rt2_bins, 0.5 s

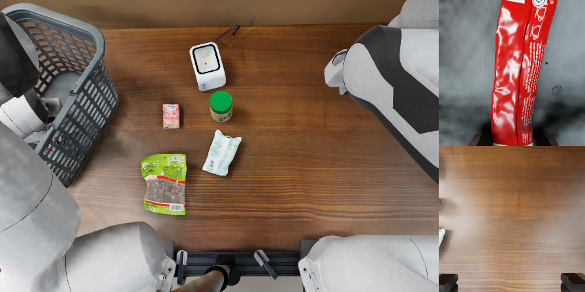R 335 -257 339, 0 2 -100, -2 -100 -2, 78. L 339 532 41, -23 -6 -97, 25 -97 0, 27. Camera 26 26 902, 32 2 -95, 0 -100 -2

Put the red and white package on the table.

0 128 128 128 128 128 128 0 129 127 164 128 128 130 180
